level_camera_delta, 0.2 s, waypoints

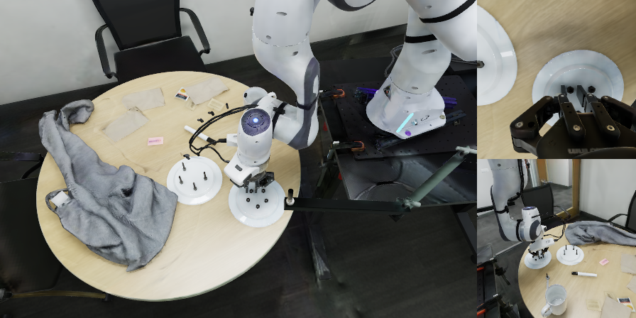R 40 893 448, 0 100 0, 100 0 1, 25. Camera 925, 0 85 53, 100 0 0

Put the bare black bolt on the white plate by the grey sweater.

R500481504500500500501
